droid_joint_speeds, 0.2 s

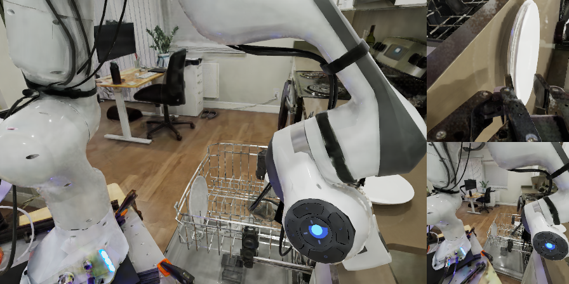R joints -29 14 -21 -135 99 122 -53, 487 -328 60, 87 21 -45, 44 11 89, 26. Camera -6 -485 422, 52 72 -46, 81 -59 -1

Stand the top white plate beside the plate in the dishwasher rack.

[0.03, 0.14, 0.09, 0.13, 0.13, 0.04, -0.01, 0.69]
